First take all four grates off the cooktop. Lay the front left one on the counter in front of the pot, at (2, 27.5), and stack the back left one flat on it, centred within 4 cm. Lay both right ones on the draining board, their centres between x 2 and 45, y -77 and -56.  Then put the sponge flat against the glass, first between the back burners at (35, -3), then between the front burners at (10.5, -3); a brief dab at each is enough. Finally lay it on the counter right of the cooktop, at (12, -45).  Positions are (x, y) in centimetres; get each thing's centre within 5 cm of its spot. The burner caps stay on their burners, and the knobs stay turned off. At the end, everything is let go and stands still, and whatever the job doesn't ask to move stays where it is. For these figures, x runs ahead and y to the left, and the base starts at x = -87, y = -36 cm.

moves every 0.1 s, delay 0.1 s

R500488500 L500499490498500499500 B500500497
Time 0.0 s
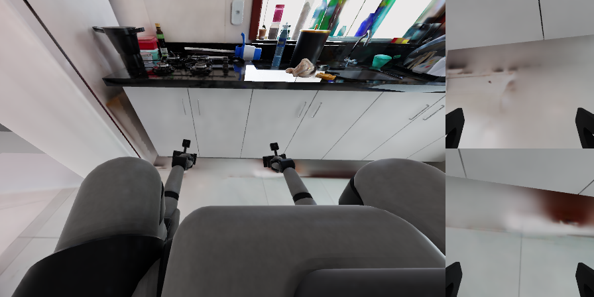C546 R585660383510569571598482504089e577604268 L443656382484566573597522502089e457604265

R500476500 L501498479496500499500
R499464501501500502500 L501499473496500499500
R499465499 L499505471495499499500
R502463499 L498504472494499499500
R501476499 L499502482496500499500
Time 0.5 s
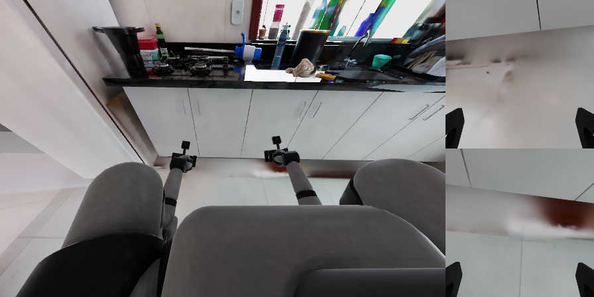C546 R584647383509570571598483504089e579603267 L445654374485570570598520501089e457606259

R501475499500500501500 L498500483497500499500e503505486
R500470499500501502500e499499502 L499501478496500499500e504506483
R500460501e499499505 L501502474495500499500
R499470502 L504503481496500498500
R498471502501500502500 L501502482497500498500
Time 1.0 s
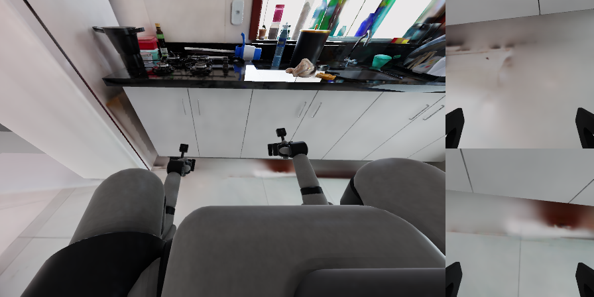C546 R584632383509570571599484504089e580603268 L444653365485573566598519501089e457607252

R499468500 L500501479496500498500
R499460502 L501501475495500498500
R497469503501499502500 L501502481496501499500
R498471501 L501502481497501499500
R498468500500500502500 L501501478496500498500
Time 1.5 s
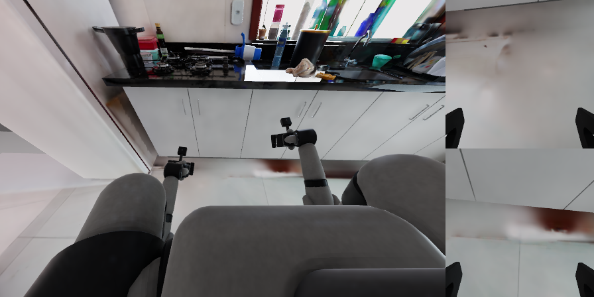C546 R585618383508570571599486503089e581600272 L445651357485576563598518501089e457608246

R498460502 L502501474495500498500
R498468503502499502500 L502502481496501499500
R496470502501499503500 L502502481496501499500
R497468500 L501501478495500498500
R497461501 L502500476495500498500
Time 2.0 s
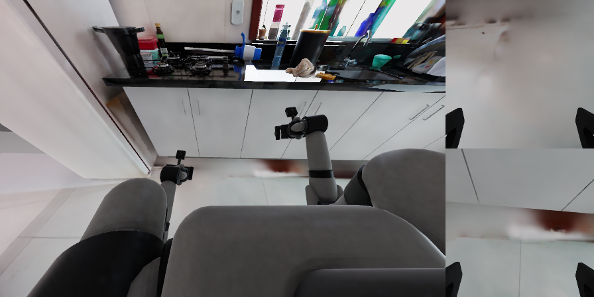C546 R585603382507572569599488503089e583596278 L445650348486580558599516501089e457608240

R496467503503499502500 L502502482497500498500
R500470501 L502502481497501498500
R501468499500501501500 L502500478496501498500
R504461500 L503500475495500498500
R505467501 L503499481496500498500
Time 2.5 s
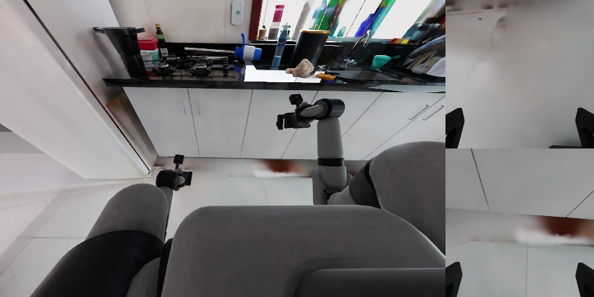C546 R582589383503570571600492504089e586590284 L446652339488583554599514501089e457608234

R502467500499501501500 L501495483497500499500
R500463499 L501495480496500499500
R501458500502499502500 L502496474495500498500
R500469499499501501500 L501497483496501499500
R500480499 L500497490
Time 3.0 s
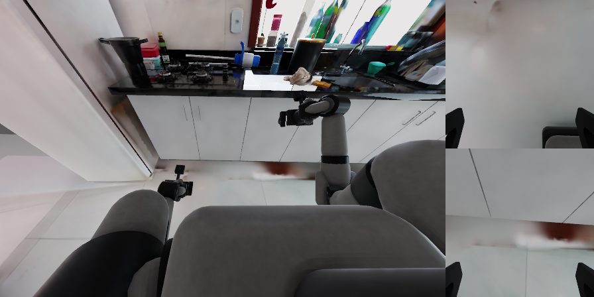C546 R583586383502569572600493504089e587589284 L447662330489586549599512501089e459608228

R499474499 L501496486497501499500
R498466499498501501500 L504494479496500498500
R500461500501499502500 L504496474495500498500
R498472498498501502500 L503497483497501499500
R500480499 L502497490
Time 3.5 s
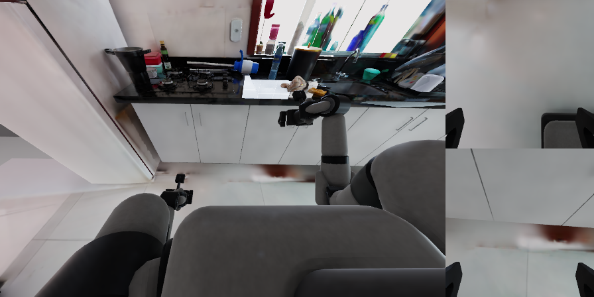C546 R583586383501569572600494505089e587589284 L446674323490589545599511501089e460608224

R500475499 L503496486497501498500
R499467498 L503494480496500498500
R500460500502499502500 L504494475496500498500
R498472499498501502500 L503497482497500498500
R499480499 L503498488e498468502
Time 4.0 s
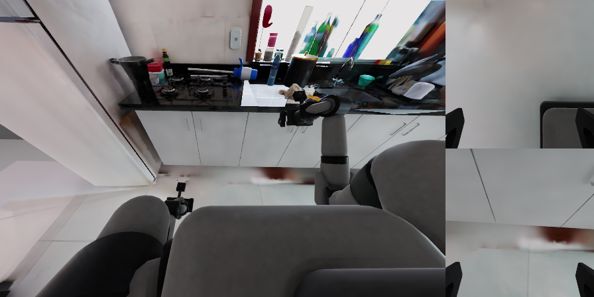C546 R583587383500570572600496504089e587589284 L446686316491590542600510501089e461608222

R500474498 L504495487497501498500e497468501
R499466498499501502500 L503490484497501498500
R500461500501499502500 L500490481497500499500
R499472499498501501500 L501494485
R499481499 L502497488
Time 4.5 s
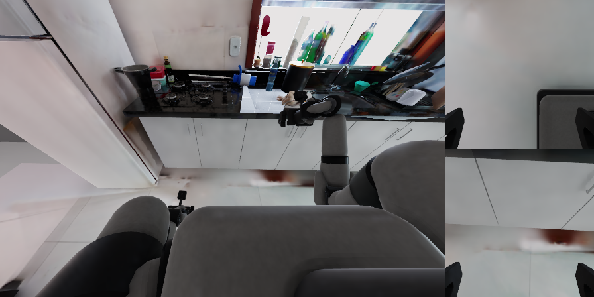C546 R583586383499570572600497504089e587589284 L447697309492592538600508501089e461608222

R500474498498502501500 L504495486497501498500
R498467499500499502500 L505491485497501498500
R498475499499501501500 L503491491
R500472499498502501500 L505493488498500498500
R500476499 L505492492
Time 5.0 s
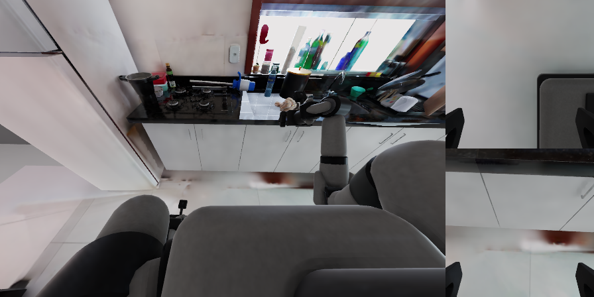C546 R583587383499570572600498503089e586590284 L447710301493594533600507501089e462608223

R490472497501498502460 L503492486498500498500
R482469494502495504460 L504492480496500498500
R480470494503494504465 L505492479496500498500
R473481493506492503485 L505492477496500497500
R466493491507490503500 L505493475496500497500e492487486
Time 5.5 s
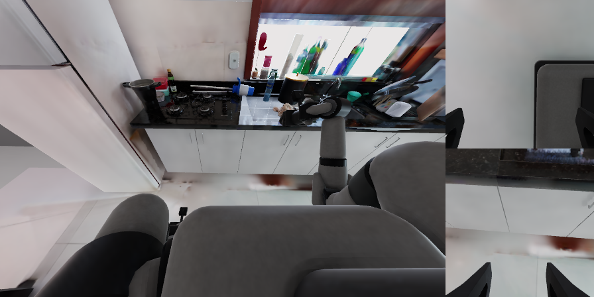C546 R577585382493567574600501509041e585591283 L448718294494596529600505502089e463609224

R464503490507489504500 L503498469495500497500e491489485
R467504490507489504500 L500498468494501499500
R465501489508489504500e501508478 L503497470495500498500
R466501490507489504500e499507480 L502497472495500498500
R468501491507490503500 L499498475496500499500
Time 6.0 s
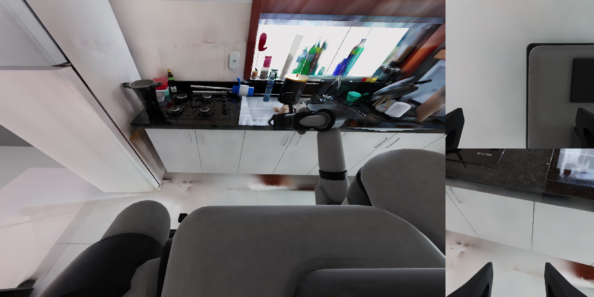C546 R560584377474555579596505528040e588595275 L451716282498597522600502502089e461606216

R467501491508489503500 L500498479497500499500
R468501490508490503500 L501498484497500499500e493491495
R470502490507490503500 L500499488e492492499
R467501490508489503500 L498499494
R469500490507490502500 L502500497
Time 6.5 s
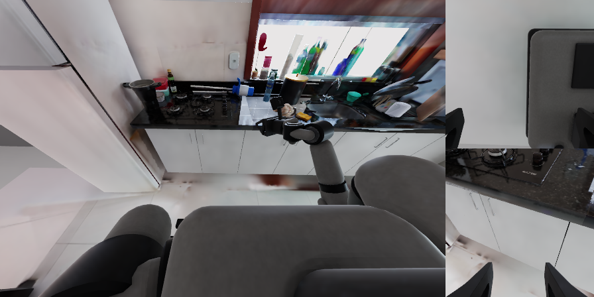C546 R544584373456542579589506546040e591597267 L450716276498598519600501503089e459604212

R468501490507490502500 L502500498
R466499490509489503500 L502500498
R468500490508489503500e510492490 L501500498
R474501491506491503500e510490493 L501499498e495495503
R479500493505493502500 Le495495504
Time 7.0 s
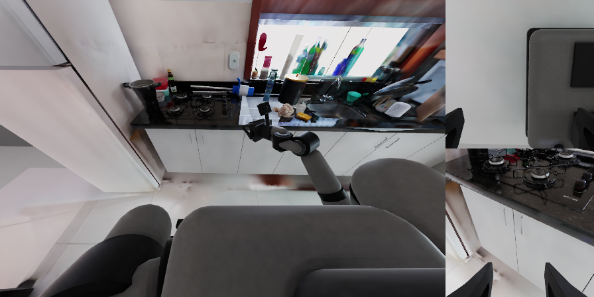C546 R527583368440528574578504562040e595596263 L450716275499598518600501502089e459604212

R483501495504495501500
R486500497504496501500 L498499502
R489499498503496501500e507490501 L499499502
R493500498502497500500e509488502
R495498498502498500500
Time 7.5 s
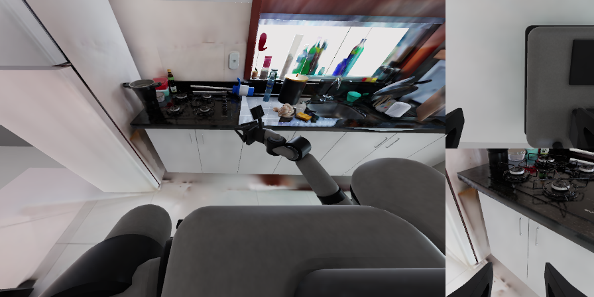C546 R519584365433523570572501569040e597595263 L451716274499598518600500502089e457603212

R494499499502498501500
R493500499
R494500499502498501500e506489502
R493498498502498501500e507488503 Le497496504
R498499500 Le497496503
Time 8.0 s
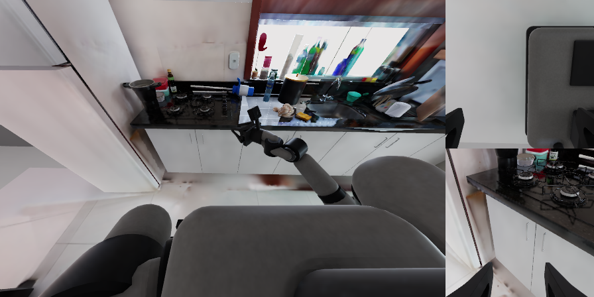C546 R515583364429520568569500572040e599592264 L451716275499598518600501502089e457603213

hold
hold
hold
hold
B504502500
B509504500
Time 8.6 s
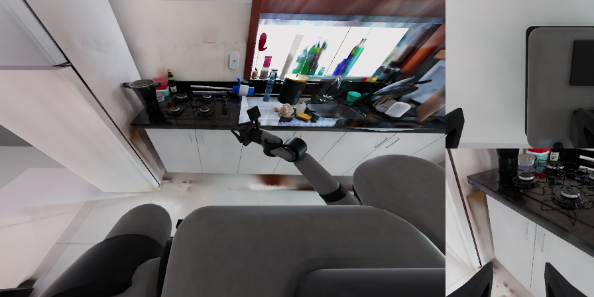C546 R515583364429520568569500572040e600591265 L451716275499598518600501502089e456603213

B513506499
B516508499
B517508499
B518508499
B518508499
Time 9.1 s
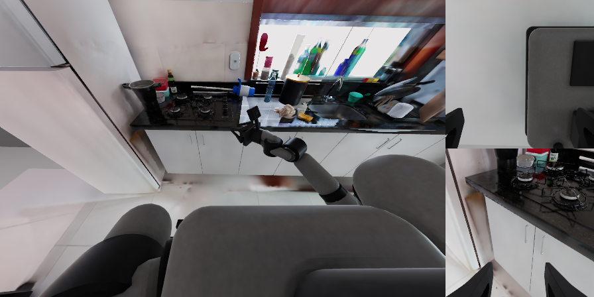C546 R515583364429519568569500572040e600591265 L450716275499598518600501502089e456603213

B518509499
B518509499
B518509499
B518508499
B518508499
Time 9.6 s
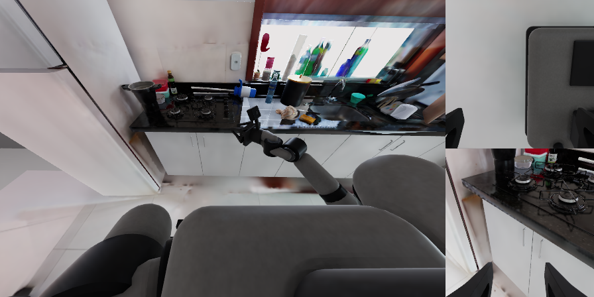C546 R515583364429519568569500572040e600591265 L450716275499598518600501502089e456603213

B518508499
B518508500
B518508499
B518508499
B517509499
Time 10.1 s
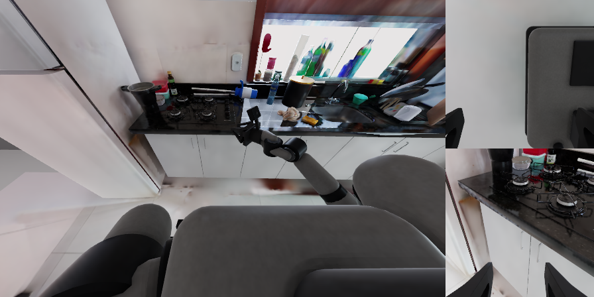C546 R515583364429519568569500572040e600591265 L451716275499598518600501502089e456603213

B517509499
B517509499
B518508499
B518508499
B518508499
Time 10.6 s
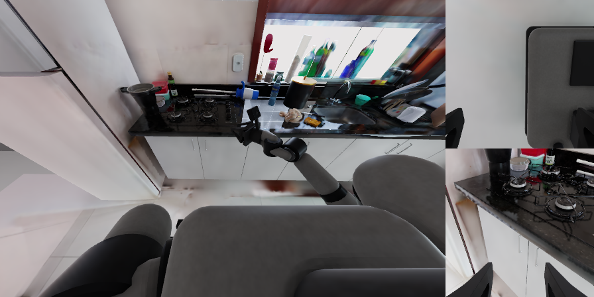C546 R515583364429519568569500572040e600591265 L451716275499598518600501502089e456603213

B518508499
B518508499
B518508499
B518508499
B518509499
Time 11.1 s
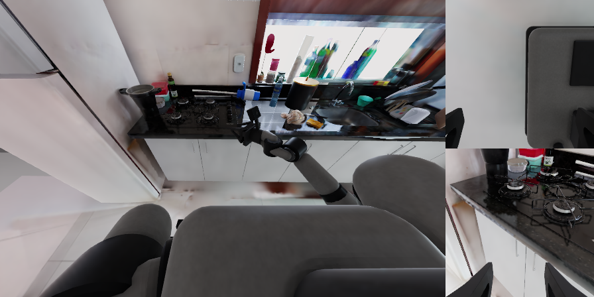C546 R515583364429520568569500572040e600591265 L451716275499598518600501502089e456603213

B518509499
B517509499
B517508499
B517508499
B518508499
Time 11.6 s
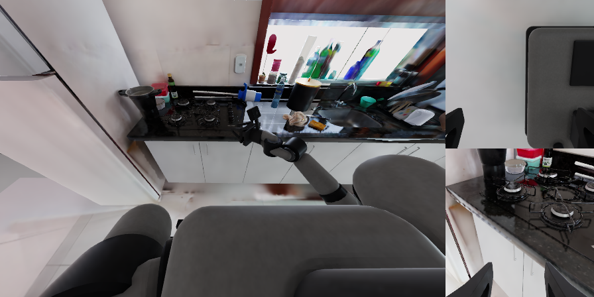C546 R515583364429519568569500572040e600591265 L451716275499598518600501502089e456603213

B518508499
B518508499
B518508499
B518508499
B518509499
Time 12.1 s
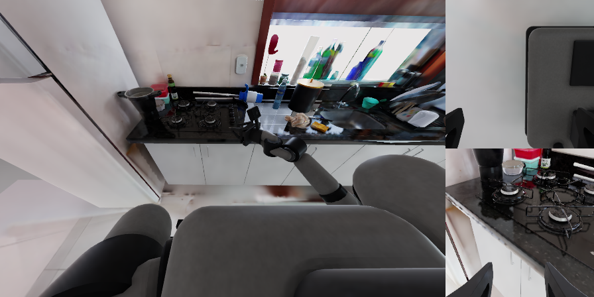C546 R515583364429519568569500572040e600591265 L451716275499598518600501502089e456603213

B518509499
B518509499
B518508499
B518508499
B517508499
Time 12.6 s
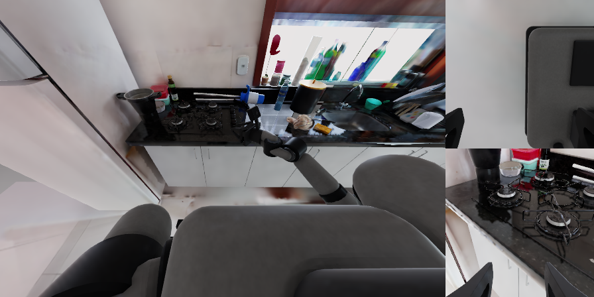C546 R515583364429519568569500572040e600591265 L451716275499598518600501502089e456603213

B517508499
B517508499
B518508499
B518509499
B518509499
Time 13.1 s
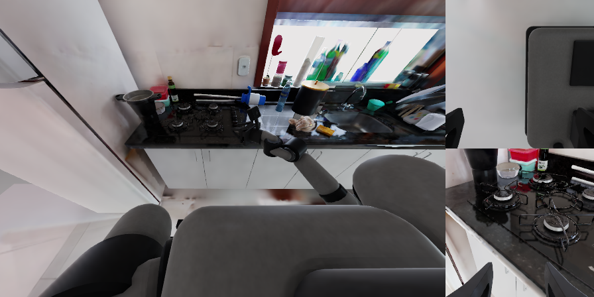C546 R515583364429519568569500572040e600591265 L451716275499598518600501502089e456603213

B518509499
B518508499
B518508499
B518508499
B518508499
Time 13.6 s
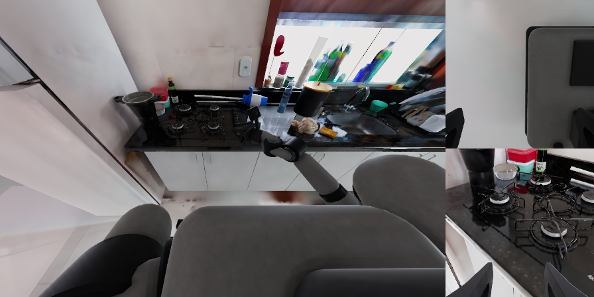C546 R515583364429519568569500572040e600591265 L451716275499598518600501502089e456603213

B518508499
B517508499
B517509499
B513507500
B509505500
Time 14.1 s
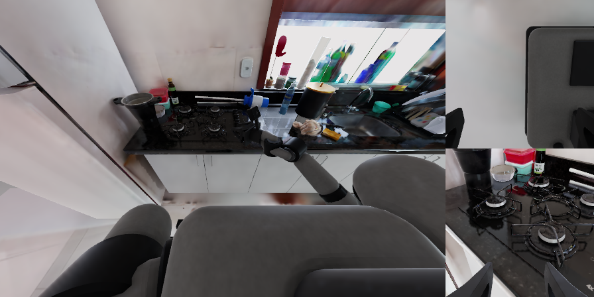C546 R515583364429519568569500572040e600591265 L451716275499598518600501502089e456603213

B505502500
hold
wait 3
B505500502
B510499503
B515498505
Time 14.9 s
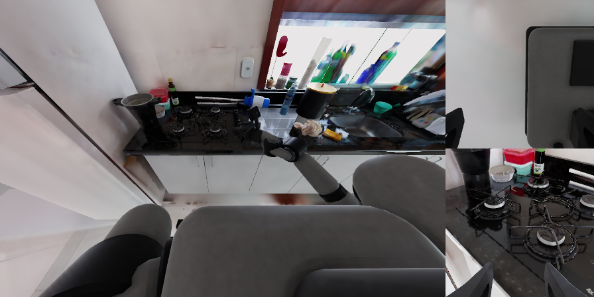C546 R515583364429519568569500572040e600591265 L451716275499598518600501502089e456603213

B518496505
B519495506
B519495506
B519495506
B519495506
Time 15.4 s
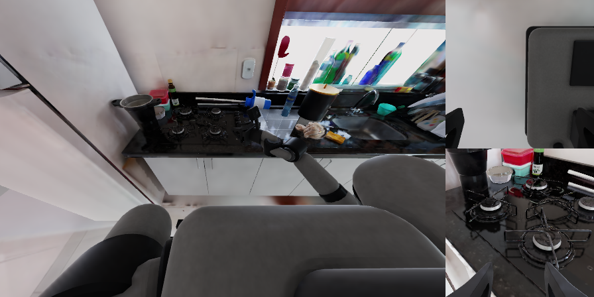C546 R515583364429519568569500572040e600591265 L451716275499598518600501502089e456603213

B519495506
B519495506
B519496506
B518496506
B518496506
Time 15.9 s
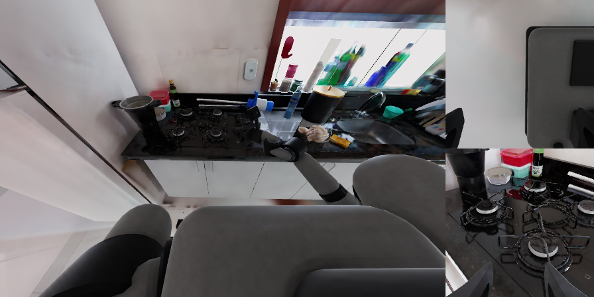C546 R515583364429519568569500572040e600591265 L451716275499598518600501502089e456603213

B518495506
B519495506
B519495506
B519495506
B519495506
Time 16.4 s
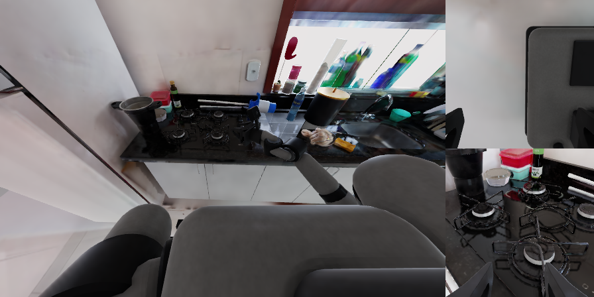C546 R515583364429519568569500572040e600591265 L451716275499598518600501502089e456603213

B519495507
B519495506
B519495506
B519495506
B518495506
